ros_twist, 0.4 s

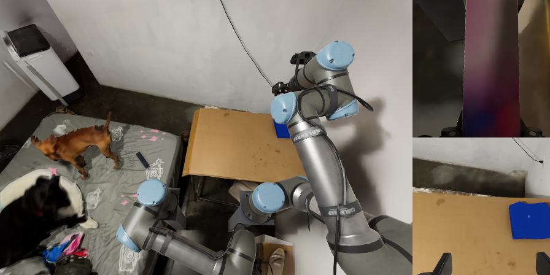R 375 -305 1322, 47 -2 -88, -1 -100 1, 88. L -266 -292 353, 27 -4 -96, -18 -98 -1, 48. Camera -200 15 1874, 53 1 -85, 4 -100 1

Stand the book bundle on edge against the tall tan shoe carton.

right_twist: {linear: {x: 0.000, y: 0.000, z: 0.000}, angular: {x: 0.00, y: 0.00, z: 0.00}}
right_gripper: {position: 0.088}
left_twist: {linear: {x: 0.000, y: 0.000, z: -0.010}, angular: {x: 0.00, y: 0.00, z: 0.00}}
left_gripper: {position: 0.009}
